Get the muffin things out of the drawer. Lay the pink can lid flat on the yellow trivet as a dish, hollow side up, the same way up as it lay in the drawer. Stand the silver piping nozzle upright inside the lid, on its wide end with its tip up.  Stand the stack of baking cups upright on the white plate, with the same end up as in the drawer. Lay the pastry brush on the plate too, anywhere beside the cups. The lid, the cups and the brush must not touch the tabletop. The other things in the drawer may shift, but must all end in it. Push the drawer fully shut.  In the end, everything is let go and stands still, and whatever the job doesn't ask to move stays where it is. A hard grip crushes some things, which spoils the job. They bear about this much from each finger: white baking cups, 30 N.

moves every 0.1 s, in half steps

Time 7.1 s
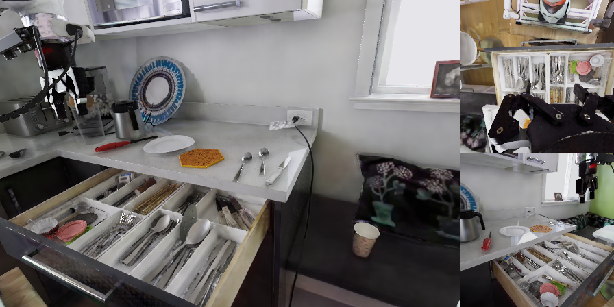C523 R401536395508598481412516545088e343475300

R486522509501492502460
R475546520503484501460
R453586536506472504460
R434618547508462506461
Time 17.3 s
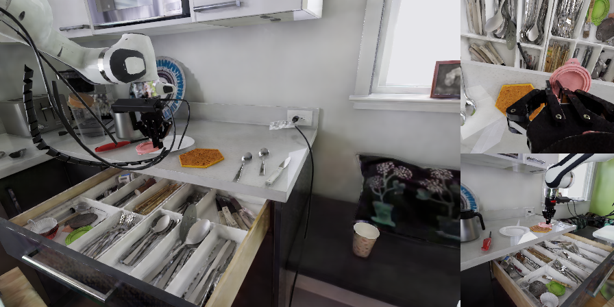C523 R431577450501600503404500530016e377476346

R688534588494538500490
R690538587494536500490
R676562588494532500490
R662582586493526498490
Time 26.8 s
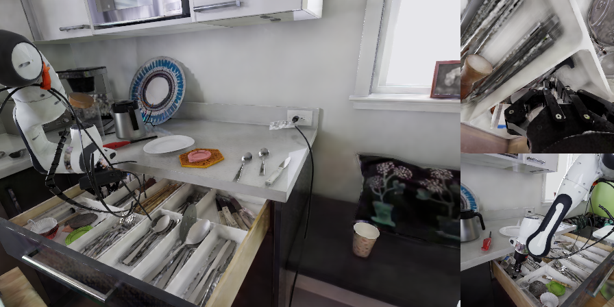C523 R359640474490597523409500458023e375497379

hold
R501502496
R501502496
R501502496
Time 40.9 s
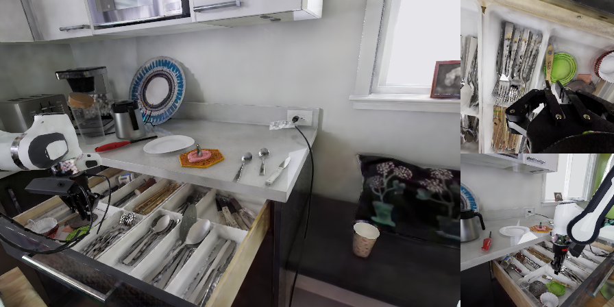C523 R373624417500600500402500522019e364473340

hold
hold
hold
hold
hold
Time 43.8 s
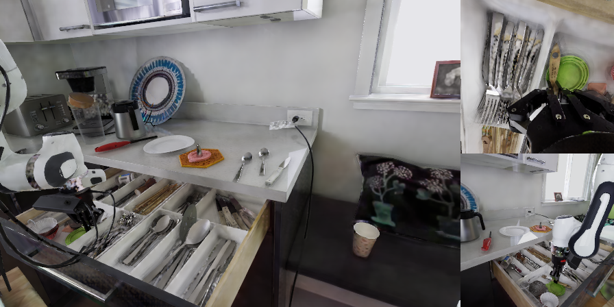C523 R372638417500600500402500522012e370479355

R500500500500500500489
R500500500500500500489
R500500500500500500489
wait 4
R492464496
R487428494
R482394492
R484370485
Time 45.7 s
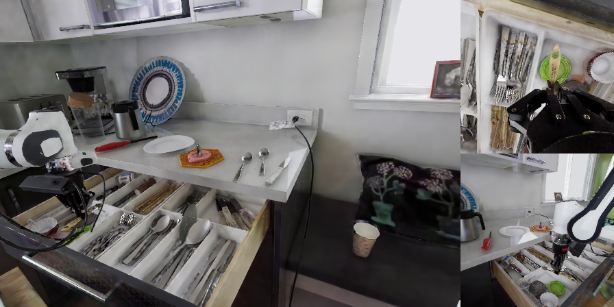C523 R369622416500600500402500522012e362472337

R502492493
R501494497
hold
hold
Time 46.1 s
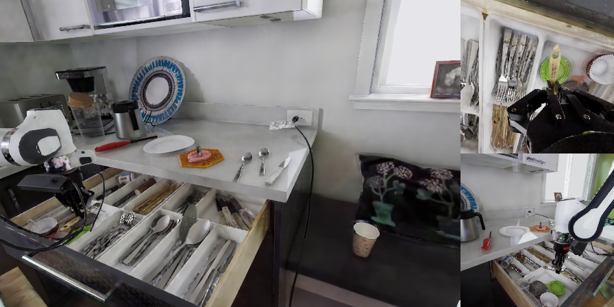C523 R370620415500600500402500521012e361472335

R501504502
R501504502
R499504503
R499504503
R499504503
R499504503
R499504503
R504468511500504500490
R509434520
R527390546500516500490
R542358566502524499490
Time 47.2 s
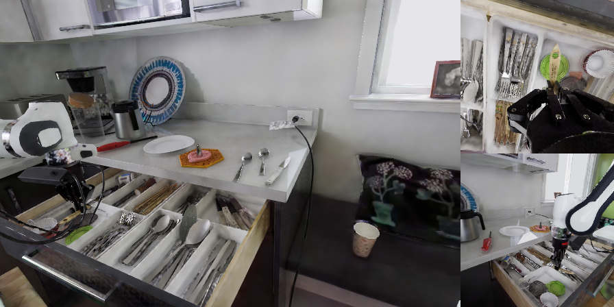C523 R370616417499600499403500523012e360471332

R559346587504534499490
R568350597502542499490
R575368609502546499490
R581386620500548500490
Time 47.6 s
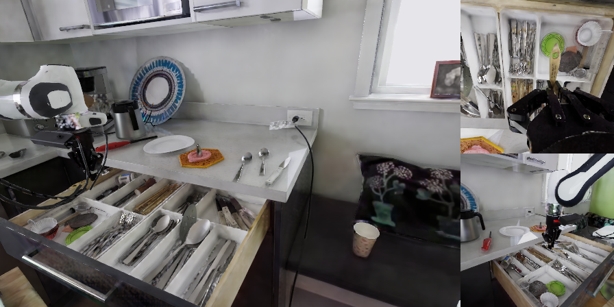C523 R380591432499600502409499541012e359471327

R591410631499548498490
R599432641499548496490
R607456651498548494490
R611472658498548494490
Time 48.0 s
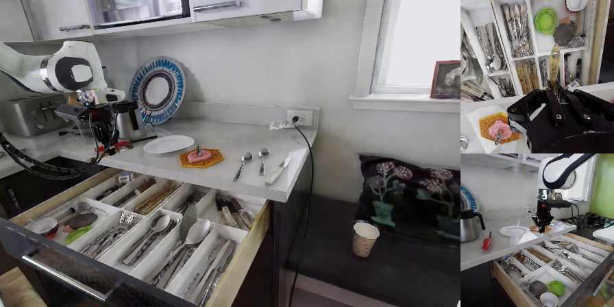C523 R392578450500600505420497560012e365473337

R615488663498546494490
R619498666497546492490
R619510666497544492490
R619520668499544490490
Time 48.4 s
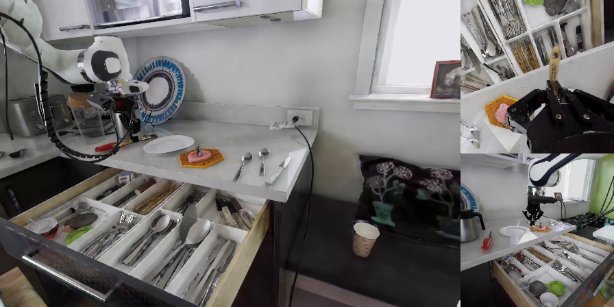C523 R404576468502600506431497573012e374478352

R617530668499542490490
R616540669498540488490
R604560660499532490490
R592580650498524488490
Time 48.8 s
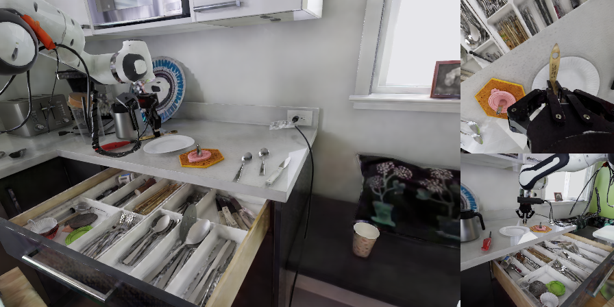C523 R420580492504600507446496584012e384494373

R565590611497518491490
R544592576496512489490
R527574546496510489490
R520552525496508489490
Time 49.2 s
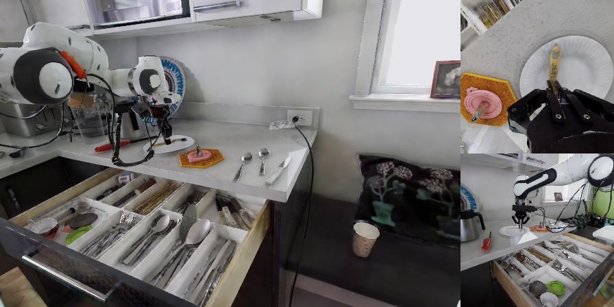C523 R425593502503600506449496586012e388508384

R517526517498506488490
R517512513498506488490
R516506509498506488490
R515506507498506488490
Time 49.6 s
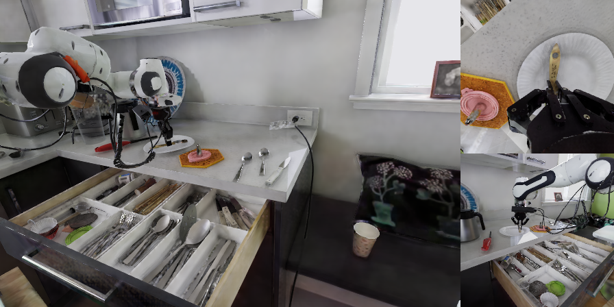C523 R426594503503600506449496586012e388510385

R515508505498506488490
R515510505498506488490
R510510505497504491490
R506508506498502494490
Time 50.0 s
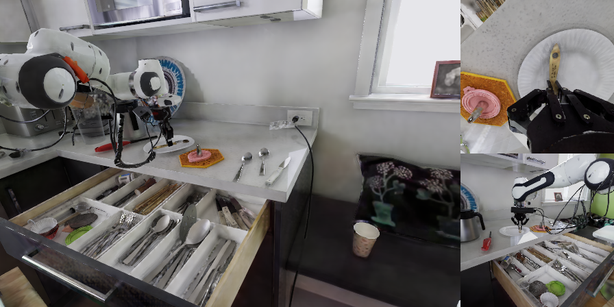C523 R427595503507600505450499587012e388511386

R504504505
hold
R503498497
R501498496
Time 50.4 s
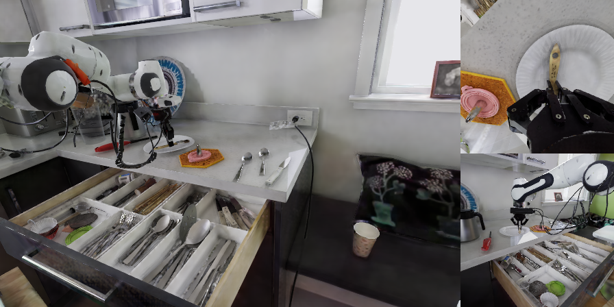C523 R428595504509599505451500587012e387512387

R498498494
R498498494
R497498497
R497498497
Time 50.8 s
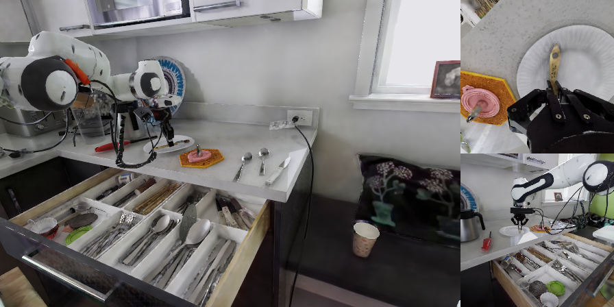C523 R428595504509600505451500587012e387512387

hold
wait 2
R497498499500500500514
R497498499500500500513
R497498499500500500513
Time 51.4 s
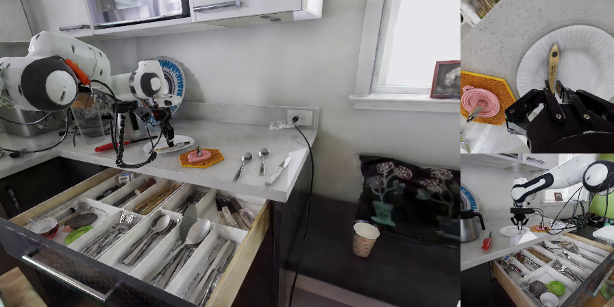C523 R428595504509600505451500587023e387512387

hold
hold
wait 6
R496472489
R491440482500498500500
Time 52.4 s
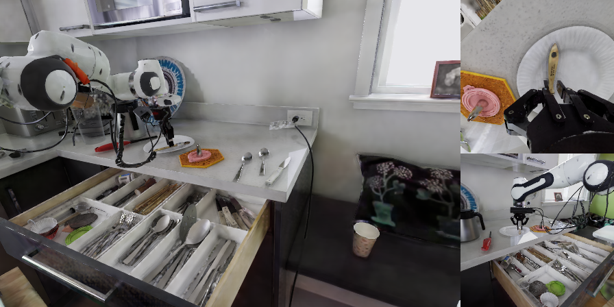C523 R427595504509600505451500587025e387512386

R462418452498484507513
R435408424498468513513
R402432391497448522511
R379458365496436531500
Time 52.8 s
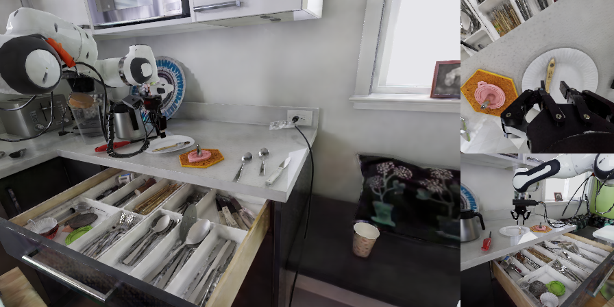C523 R418582496503600504438498579038e385500378

R369488347498428535500
R369506341501424538500
R371522342505422538500
R376532349512424538500
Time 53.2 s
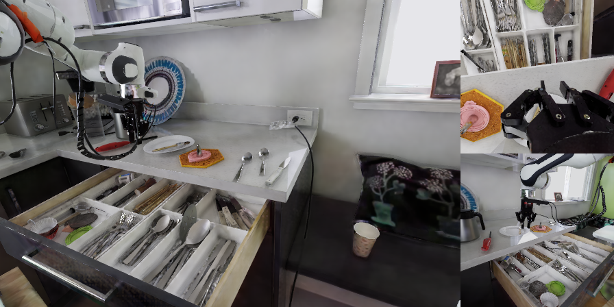C523 R400581478485599498417488554038e382487365

R383546357516424539500
R388554364519426540500
R393566373522428543500
R398574381524430544500
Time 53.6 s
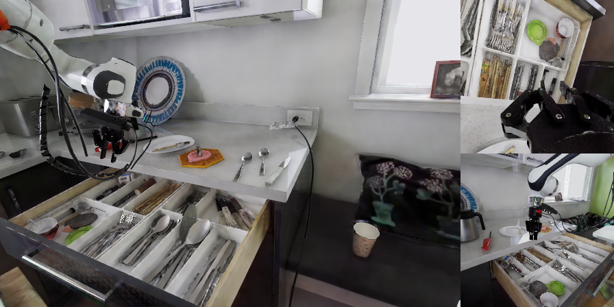C523 R379590453463592489408465514038e378480354

R406586391527432546500
R411594398529434545500
R414604408529438545500
R415610418531442544500
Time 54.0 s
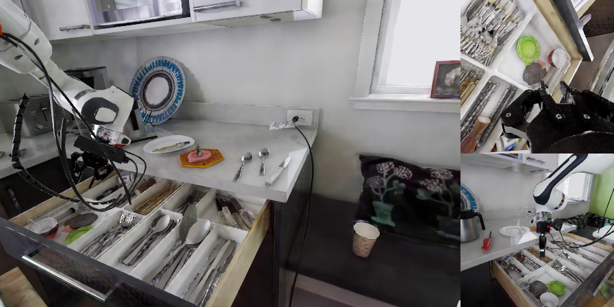C523 R365602436449584480418446483038e377479352

R413616435527454539500
R414620448525462534500
R427604473520478525500
R440586492517488517500
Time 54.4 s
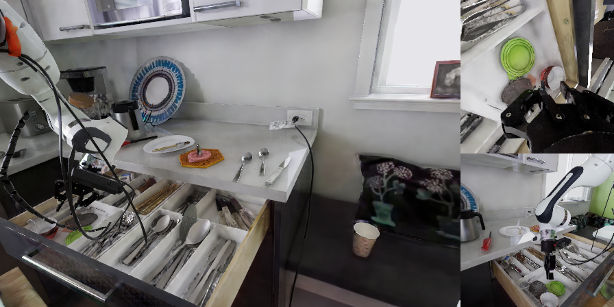C523 R350620420441575471436434461038e381482358

R465554515514498510500
R483528529515502505500
R496512536514504504500
R501504538513506502500
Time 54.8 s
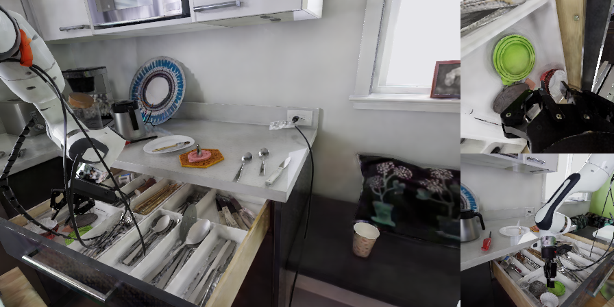C523 R347625419439574470439433458038e383485361

R503504537513506502500
R502504535513506502500
R502502529509504501500
R500502519
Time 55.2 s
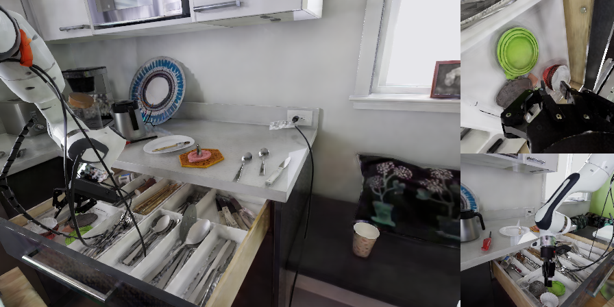C523 R347625422438575474438434457038e383485361

R500502513
R499502509
R500502506
R499502504
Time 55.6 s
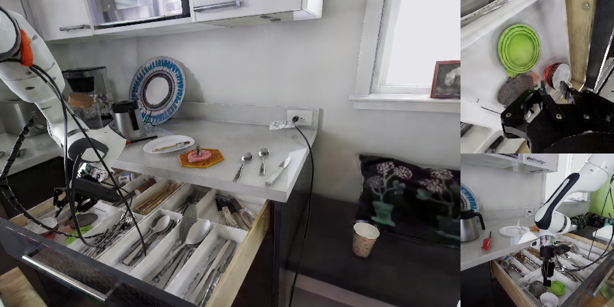C523 R347625423438575476438435456038e383485361

hold
hold
hold
hold
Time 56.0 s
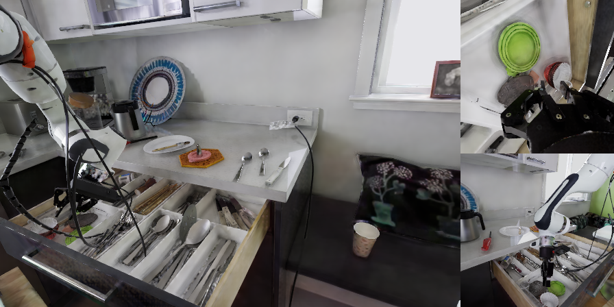C523 R347626424438575476438435456038e383485362

hold
R503498497
R503498497
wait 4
R486514490
R473530484499498503500
R467540480
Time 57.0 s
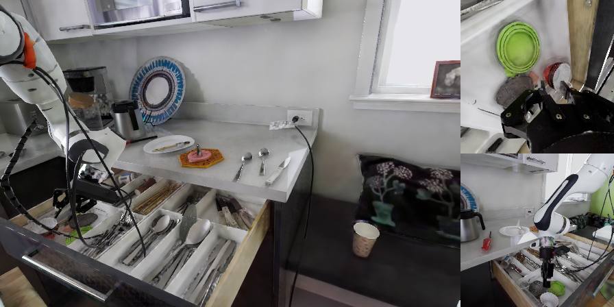C523 R345627423438574475439434456038e383486363

R465548479499500504500
R469544484
R472538487
R475534490
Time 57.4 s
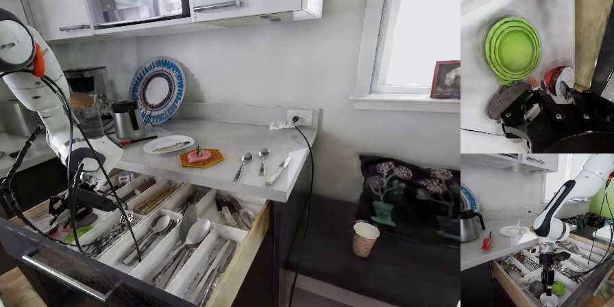C523 R342632420437573473440432457038e384488366

R475530490
R480522492
R485514495
R490508497
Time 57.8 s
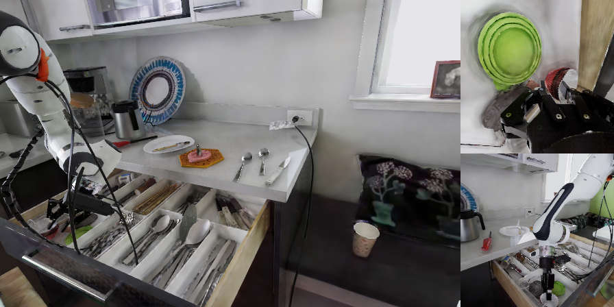C523 R340635420437573473440432457038e385490368

R493506498
R493504498502502499478
R494502496502502499478
R497500497500500500482
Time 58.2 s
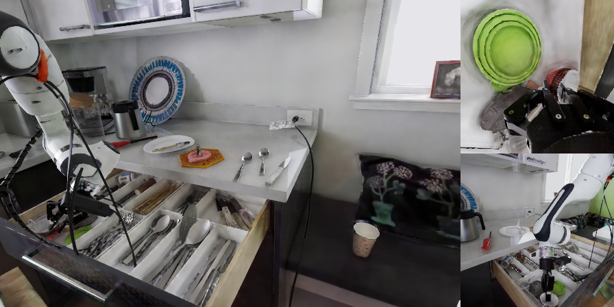C523 R339636419437573475440433457020e385490368

R499498498500500500492
R504498501
R504498501
R504498501
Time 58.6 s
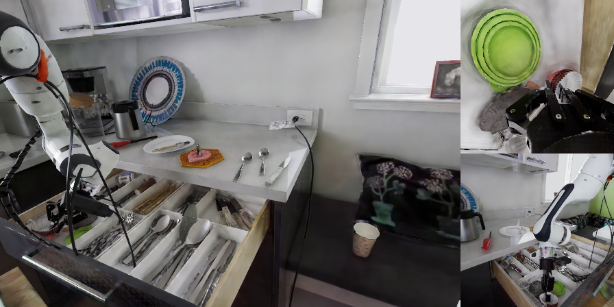C523 R339636419437573475440433457017e385490368

hold
hold
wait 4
R508482497
R513464495
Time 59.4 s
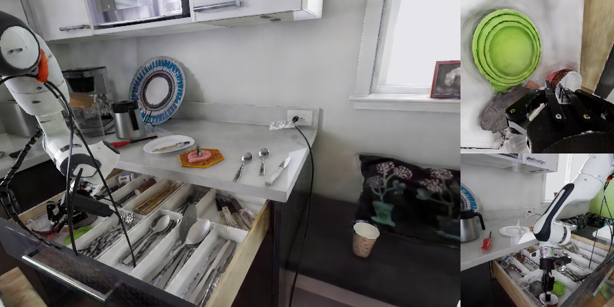C523 R339635420437573475440433457017e385489367

R529438492
R540416486
R538396482
R529386481
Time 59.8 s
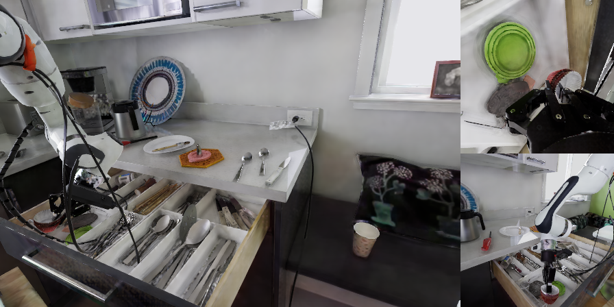C523 R344626420436573475440433457017e383485361

R515412482
R505442483
R497468484
R493484487
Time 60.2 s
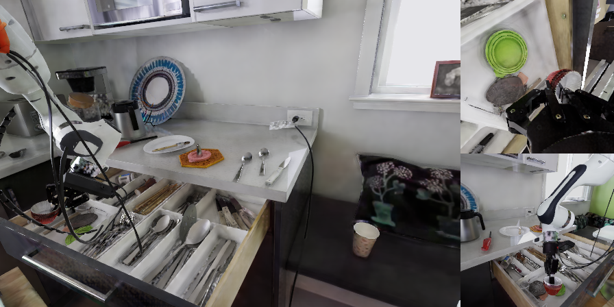C523 R345618418438574475440434455017e378480355

R494490494
R496494499
R499494503
R499496504
